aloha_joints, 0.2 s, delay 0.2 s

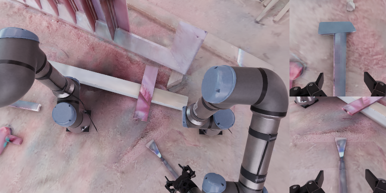R joints 87 -87 -124 -89 66 143, -266 -154 132, 47 38 -80, 64 -77 1, 88. L joints 6 -89 -119 -60 86 12, 104 867 144, 6 3 -100, 99 -12 6, 87. Camera -167 -17 1109, 29 1 -96, 2 -100 -1
[0.105, -1.557, -2.084, -1.055, 1.504, 0.218, 1.00, 1.522, -1.513, -2.167, -1.545, 1.150, 2.503, 1.00]

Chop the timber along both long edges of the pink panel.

done
